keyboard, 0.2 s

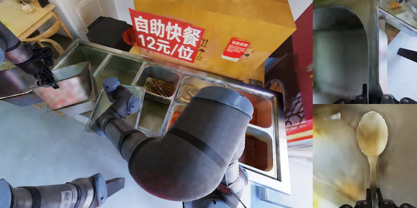R -228 764 293, -5 99 -13, 93 0 -36, 10. L -500 495 353, 1 100 -6, 36 -6 -93, 16. Camera 788, -1 90 45, 100 1 0

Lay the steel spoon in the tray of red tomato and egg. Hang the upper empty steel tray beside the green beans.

R> r11 w1 x10 L> a1 r14 i1 x16
